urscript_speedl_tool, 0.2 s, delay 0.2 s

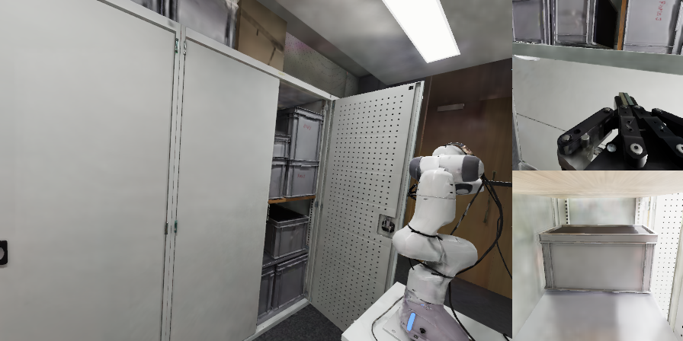R 1013 176 1215, -59 38 71, -27 -92 27, 0. Camera 854, 1 8 100, 100 -9 0

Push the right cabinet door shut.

speedl(in_tool([-0.005, -0.001, -0.001, 0.00, -0.02, -0.01]), a=5)
rq_move(255)
